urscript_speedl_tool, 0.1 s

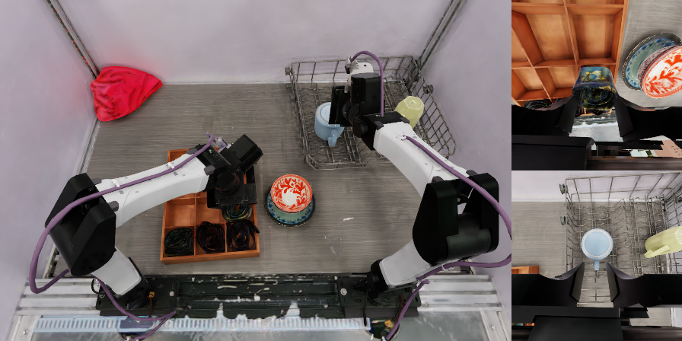R 232 668 567, -1 56 83, 100 0 1, 44. L -67 759 332, 8 96 27, 99 -10 6, 69. Camera 855, -1 87 50, 100 2 0

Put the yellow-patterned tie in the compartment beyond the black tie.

speedl(in_tool([0.000, 0.000, 0.000, 0.00, 0.00, 0.00]), a=5) # right
rq_move(123) # right
speedl(in_tool([0.005, 0.007, 0.040, 0.11, -0.27, 0.00]), a=5) # left
rq_move(171) # left
